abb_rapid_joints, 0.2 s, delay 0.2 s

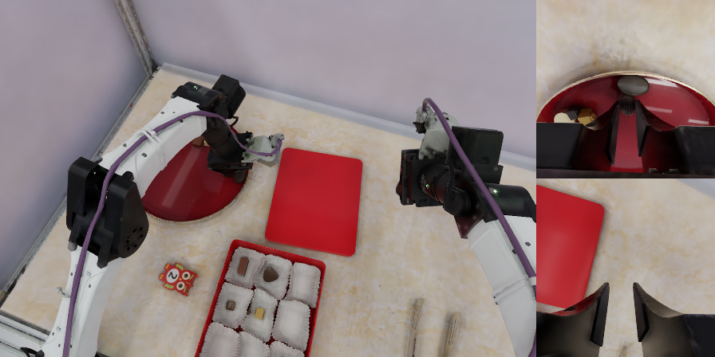R joints 14 122 108 -35 -5 -8, 527 -162 136, 59 26 -76, 40 -92 0, 32. L joints -8 144 131 -70 19 73, 500 217 31, 6 -33 -94, -99 -15 -1, 20. Camera 152 1 750, 43 15 -89, 33 -94 0
T_ROB_R: MoveAbsJ [14.2,121.5,107.9,-35.3,-5.4,-8.0], vmax, fine, tool0;
T_ROB_R: g_MoveTo 31.8;
T_ROB_L: MoveAbsJ [-7.8,144.2,131.2,-70.2,18.7,73.0], vmax, fine, tool0;
T_ROB_L: g_MoveTo 20.4;

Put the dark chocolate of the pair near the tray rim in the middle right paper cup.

T_ROB_R: g_MoveTo 31.9;
T_ROB_L: MoveAbsJ [-7.8,143.0,134.4,-74.4,19.0,72.9], vmax, fine, tool0;
T_ROB_L: g_MoveTo 0.0;
